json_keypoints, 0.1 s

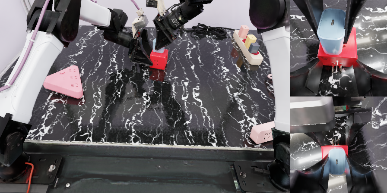R 463 -28 88, 17 71 -68, 96 -27 -3, 27. L 461 -7 29, -20 -95 -26, -98 20 3, 60. Camera -201 4 464, 71 1 -70, 3 -100 1
{"right": {"points": [442.2, -113.8, 169.7, 440.2, -22.1, 88.8, 486.0, -34.8, 87.2]}, "left": {"points": [484.1, 106.4, 60.4, 421.3, 0.7, 30.4, 499.9, -14.9, 28.1]}}

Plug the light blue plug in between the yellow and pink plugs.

{"right": {"points": [446.9, -110.9, 201.6, 457.4, -15.1, 128.2, 489.9, -23.4, 129.8]}, "left": {"points": [477.1, 113.2, 38.4, 421.8, 7.3, 3.6, 486.3, -4.4, -1.1]}}
